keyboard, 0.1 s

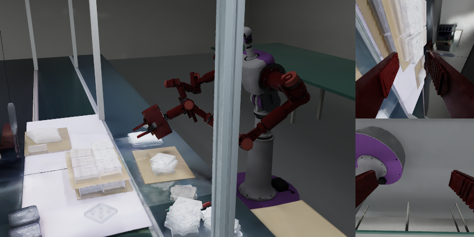R 107 893 2453, 36 92 12, -35 2 94, 92. L -205 701 1709, -88 46 -11, -46 -89 -6, 36. Base. Camera 900, 0 34 94, 100 0 0

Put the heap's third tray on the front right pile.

-
